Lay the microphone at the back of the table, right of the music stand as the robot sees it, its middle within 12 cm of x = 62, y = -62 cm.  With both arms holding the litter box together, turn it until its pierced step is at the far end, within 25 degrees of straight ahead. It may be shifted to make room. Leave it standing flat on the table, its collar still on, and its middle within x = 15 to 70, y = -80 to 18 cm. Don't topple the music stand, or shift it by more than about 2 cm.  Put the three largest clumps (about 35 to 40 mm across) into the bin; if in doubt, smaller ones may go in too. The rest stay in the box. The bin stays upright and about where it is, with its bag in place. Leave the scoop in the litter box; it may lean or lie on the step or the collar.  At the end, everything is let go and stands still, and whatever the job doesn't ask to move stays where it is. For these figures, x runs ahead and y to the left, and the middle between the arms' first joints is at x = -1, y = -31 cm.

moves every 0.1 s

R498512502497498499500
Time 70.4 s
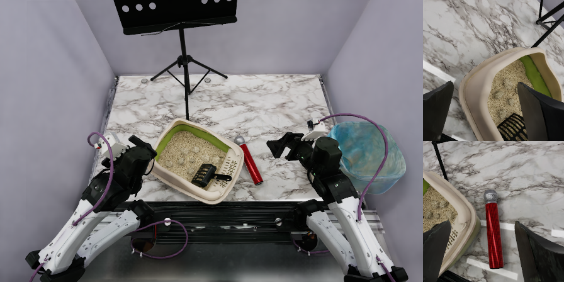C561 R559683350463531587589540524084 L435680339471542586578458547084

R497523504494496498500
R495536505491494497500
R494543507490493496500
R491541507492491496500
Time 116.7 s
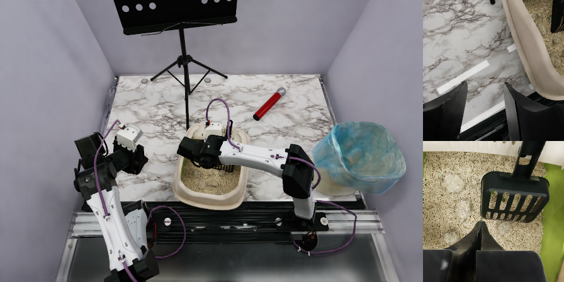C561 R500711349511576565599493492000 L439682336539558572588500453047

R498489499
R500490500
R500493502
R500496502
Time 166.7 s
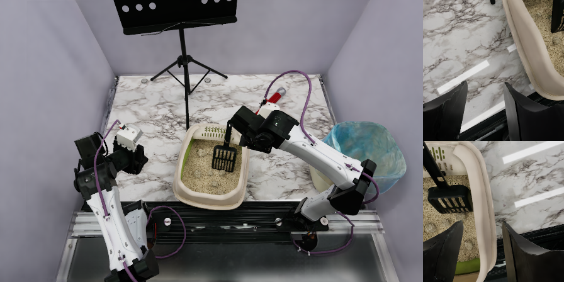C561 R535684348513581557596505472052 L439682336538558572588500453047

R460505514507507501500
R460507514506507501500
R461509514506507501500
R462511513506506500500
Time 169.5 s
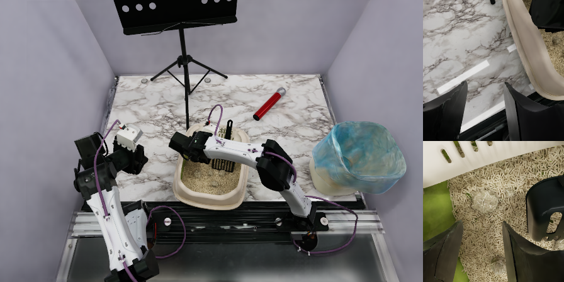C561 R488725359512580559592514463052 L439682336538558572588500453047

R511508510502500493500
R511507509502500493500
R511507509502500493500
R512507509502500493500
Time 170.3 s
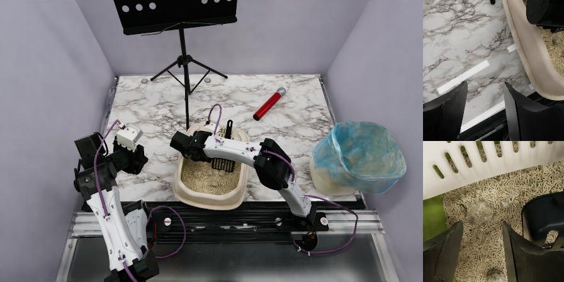C561 R490727362516578561593510464052 L439682336538558572588500453047

R501499499
R501499498
R500499498
R500499498
R500499498
hold
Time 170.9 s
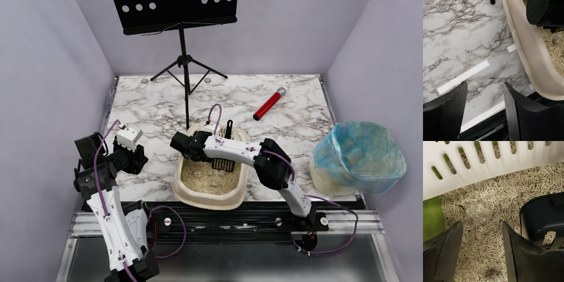C561 R491727362516577561593509464052 L439682336538558572588500453047

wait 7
R496505503
R494510506
R493510506
R492514507
R491515509
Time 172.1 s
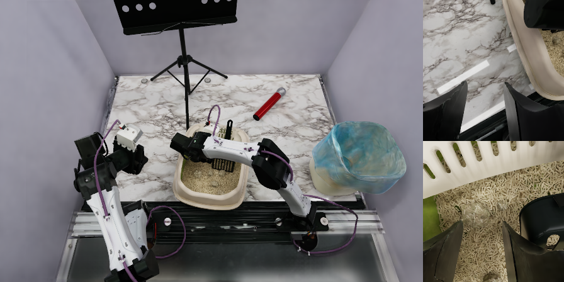C561 R491729361518578560593507464052 L439682336538558572588500453047

R491511510
R492510511
R493510511
R494511510
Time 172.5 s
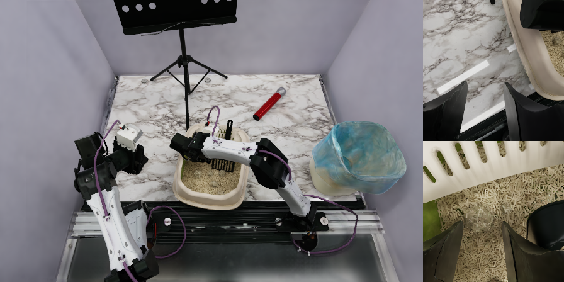C561 R490731363517577561593508463052 L439682336538558572588500453047

R495514509
R496514507
R497514506
R497513505499499500494
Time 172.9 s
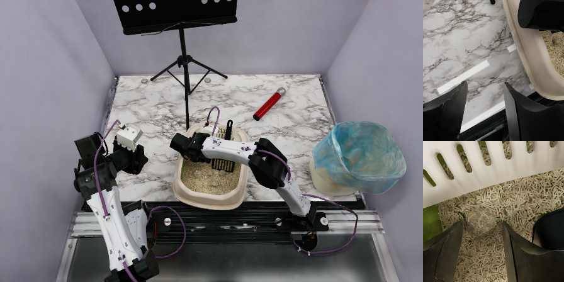C561 R489733364517577561593509463051 L439682336538558572588500453047

R497511505499499500494
R498510505499499500487
R498508505499500500487
R498508504499500500487
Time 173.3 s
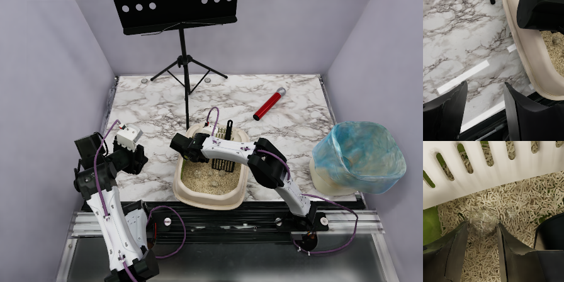C561 R489734364517577561593509464037 L439682336538558572588500453047

R498507503499500500487
R498505503499500500487
R498505503500500501494
R498505502500500501494
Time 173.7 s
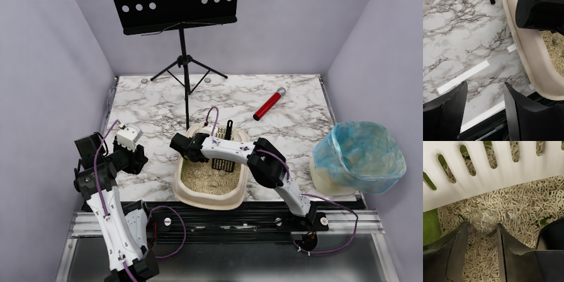C561 R489734364516577561593508465036 L439682336538558572588500453047

R499505501500501501494
R499505501500501501504
R499505501
R499505501
R499505501
R499505501
R499505501
R499505501
R501491495
R503478489
R507457480
R512436471
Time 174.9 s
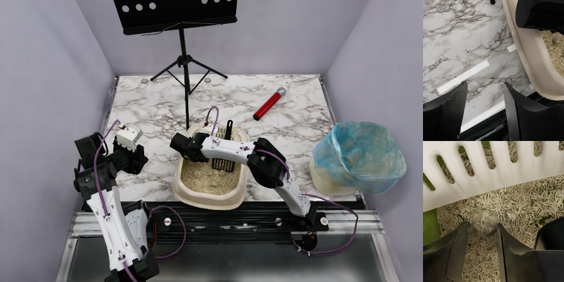C561 R490733364518578561593507464036 L439682336538558572588500453047

R520417467500500501500
R516422473501500503500
R520416474502499505500
R532421479501499503500
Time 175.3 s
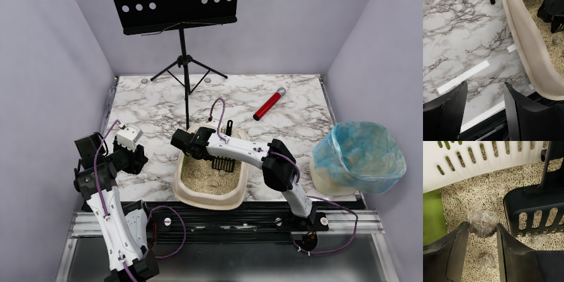C561 R495716358518578560593506464036 L439682336538558572588500453047

R546423480500498501500
R538437483
R542442485501497500500
R549451487500497498500
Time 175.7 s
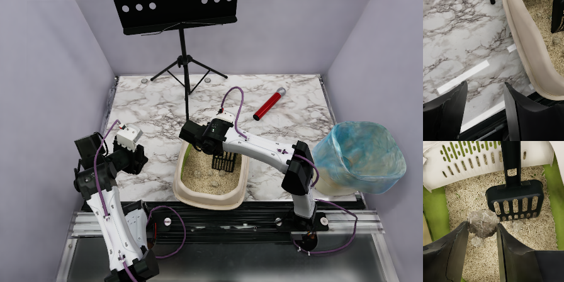C561 R503700355515578561593509466036 L439682336538558572588500453047

R554460487499496496500
R556459487499496497500
R554460487499496498500
R553463487499496499500
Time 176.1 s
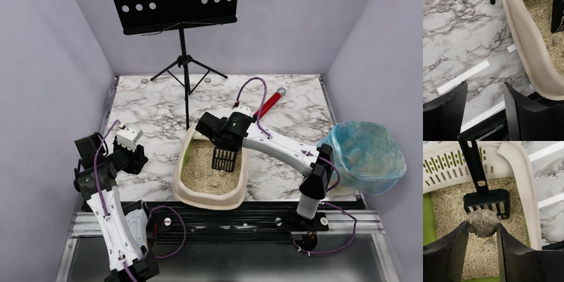C561 R517690355516578561594507467036 L439682336538558572588500453047

R553470486499496498500
R554474486499496498500
R553475486499495498500
R553476486500495498500
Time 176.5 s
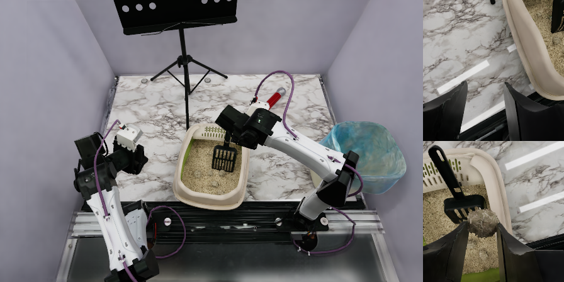C561 R531684354516578560594506468036 L439682336538558572588500453047

R552476486500495498500
R551477486499495498500
R550478486499495498500
R551480486499494498500
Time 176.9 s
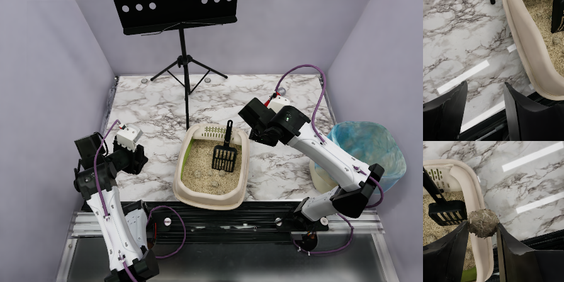C561 R545678353516578560595505468036 L439682336538558572588500453047

R551482484499494498500
R549481484499493498500
R548481484499493498500
R546482485498493498500
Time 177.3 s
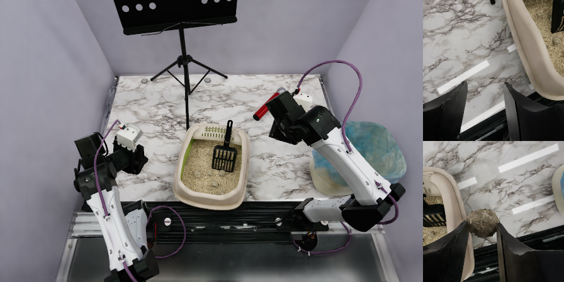C561 R560673352516578560595505469036 L439682336538558572588500453047

R545484484498493498500
R544484484498492498500
R542482484499491499500
R541480485500491499500
